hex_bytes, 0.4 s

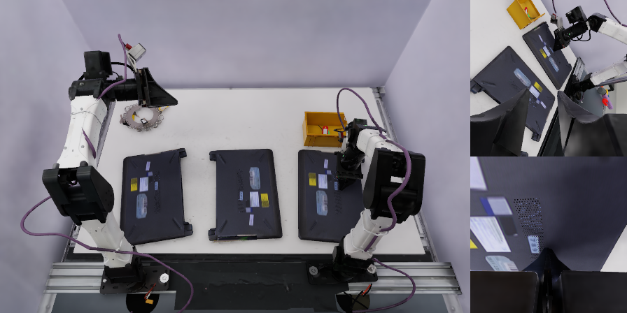R 334 915 446, 0 100 2, 99 0 -17, 0. L -194 614 570, 93 23 30, 37 -74 -57, 36. Camera 950, -2 85 53, 100 3 0

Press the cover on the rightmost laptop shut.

7CE7FD4B07EEA0E7FAFFF8008008008008008009D8
